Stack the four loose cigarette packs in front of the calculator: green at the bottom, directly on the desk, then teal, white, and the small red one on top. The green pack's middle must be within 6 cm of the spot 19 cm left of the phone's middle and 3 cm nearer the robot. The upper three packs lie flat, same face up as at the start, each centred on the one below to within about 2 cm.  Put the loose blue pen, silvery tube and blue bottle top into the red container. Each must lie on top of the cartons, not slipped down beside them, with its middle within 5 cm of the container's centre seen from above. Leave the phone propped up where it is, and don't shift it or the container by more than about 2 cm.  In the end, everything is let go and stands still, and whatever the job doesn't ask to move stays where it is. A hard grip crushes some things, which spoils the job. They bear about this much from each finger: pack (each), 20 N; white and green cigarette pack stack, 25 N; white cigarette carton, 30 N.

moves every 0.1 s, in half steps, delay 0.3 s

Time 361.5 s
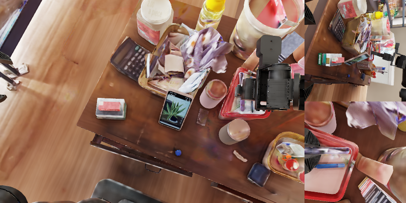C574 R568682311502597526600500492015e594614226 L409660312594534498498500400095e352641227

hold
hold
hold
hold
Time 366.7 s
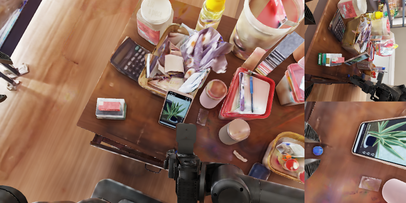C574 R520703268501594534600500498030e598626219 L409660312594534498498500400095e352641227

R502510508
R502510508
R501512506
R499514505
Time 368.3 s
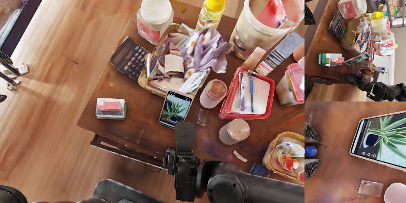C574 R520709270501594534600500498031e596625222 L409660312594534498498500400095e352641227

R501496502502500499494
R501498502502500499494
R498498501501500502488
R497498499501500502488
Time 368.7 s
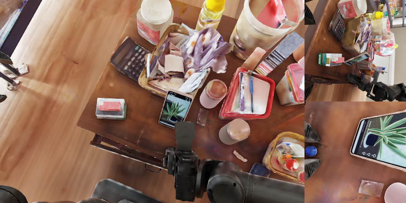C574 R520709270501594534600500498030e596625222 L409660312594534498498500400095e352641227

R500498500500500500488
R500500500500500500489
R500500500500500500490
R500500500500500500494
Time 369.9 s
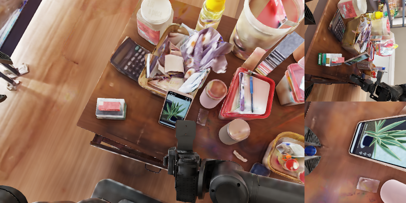C574 R520701270501594534600500497018e597622221 L409660312594534498498500400095e352641227

hold
R513482506500492500500
R525466515500484500500
R549444538503476501500
R561434547502468499500
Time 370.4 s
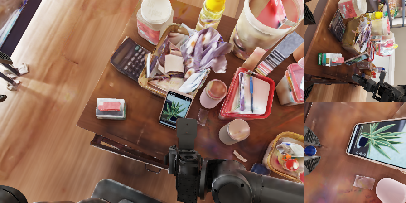C574 R520699269499594533600500501018e598618219 L409660312594534498498500400095e352641227

R569432557503466498500
R563436555504466500500
R565444554503466498500
R561450552503466498500
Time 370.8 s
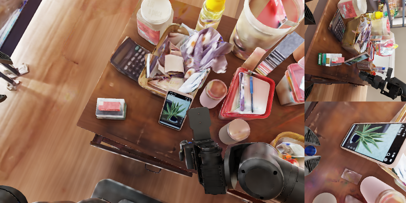C574 R530688276491594532597501525018e601609214 L409660312594534498498500400095e352641227

R559458551502466499500e497498507
R554462547502466499500e497506511
R532478530501480502500
R531482528501480502500
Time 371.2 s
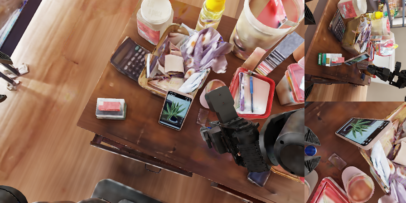C574 R544677287482594529585500553018e601604212 L409660312594534498498500400095e352641227

R546482533498470501500
R536482530500478500500
R539490526500478500500e499482491
R553494534500472500500e502482487
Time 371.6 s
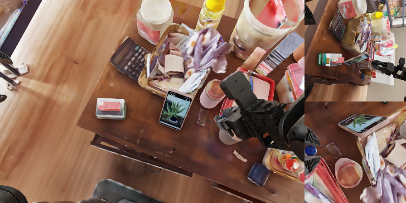C574 R552673293477594526574500567018e600604213 L409660312594534498498500400095e352641227

R549498524499478498500
R547506521499476498500
R553506526500466500500
R559508525500466500500
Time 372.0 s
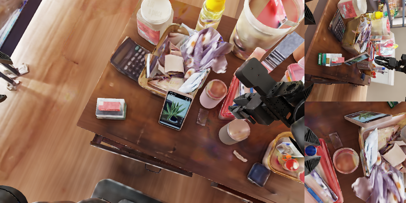C574 R559672299473594522562500578018e601603212 L409660312594534498498500400095e352641227

R556510523500466500500
R550512521499464498500
R549516520497464499500
R543522516498470501500
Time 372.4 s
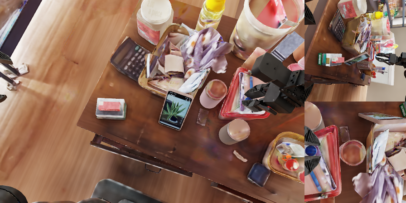C574 R569672304468594514539499592018e600604213 L409660312594534498498500400095e352641227

R536528513500480500500
R527526510499484498500
R517520506499488498500
R509518504500494500500e497522511
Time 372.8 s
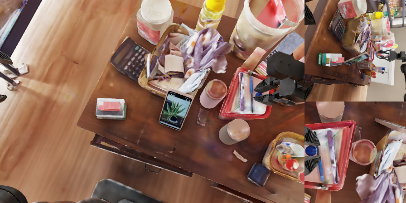C574 R577676307466594507517499599018e599606217 L409660312594534498498500400095e352641227

R505518501498496501500e498520508
R501516502
R504514502
R501514502500498500500
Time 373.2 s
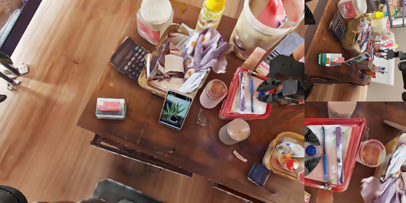C574 R580679308465594504511500599018e598609220 L409660312594534498498500400095e352641227

R501514502
R503512501500496500500
R503508501500498500514
R502504499499500498511
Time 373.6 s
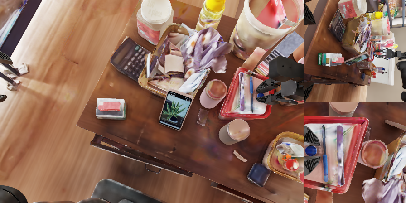C574 R580682309465594504510500600018e598611221 L409660312594534498498500400095e352641227

R500502500499500498507
hold
hold
hold
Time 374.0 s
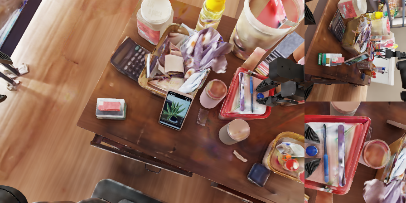C574 R581683309465594503509500600027e597611221 L409660312594534498498500400095e352641227

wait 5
R500484500
R500466500
R500440500501500502507
R500422500501500502507
R510410501503500501540
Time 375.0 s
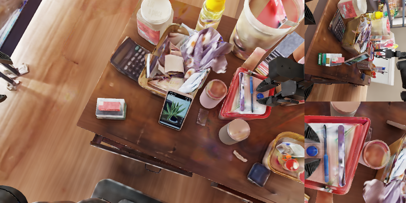C574 R581678308466594502508501600028e597609221 L409660312594534498498500400095e352641227

R514406501503500501539
R517424501503502501540
R514440503503500501535
R507470500500500500523
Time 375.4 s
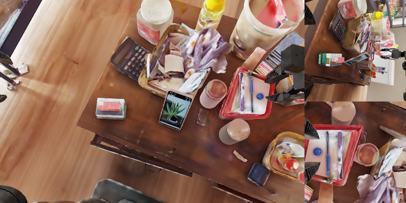C574 R582663308466594502508501600059e597605220 L409660312594534498498500400095e352641227

R499488503501500502513
R497500499501500502505
hold
hold
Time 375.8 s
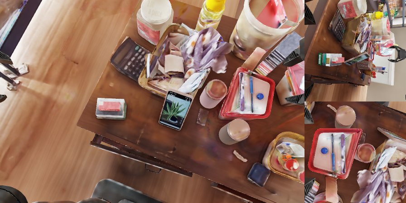C574 R584656308466594503509500600093e597602220 L409660312594534498498500400095e352641227

hold
hold
hold
hold
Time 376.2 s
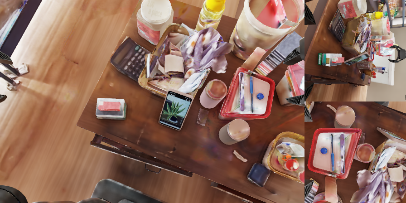C574 R584656308466594503509499600094e597602220 L409660312594534498498500400095e352641227

hold
hold
hold
hold
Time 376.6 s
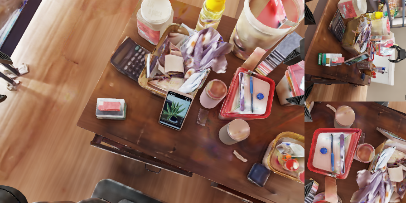C574 R584656308465594504509499600094e597602220 L409660312594534498498500400095e352641227

hold
hold
hold
hold
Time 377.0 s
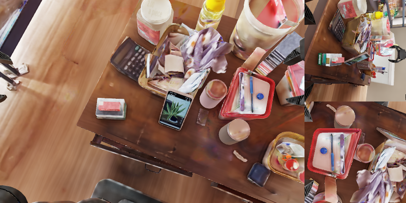C574 R584656308465594504509499600094e597602220 L409660312594534498498500400095e352641227

done
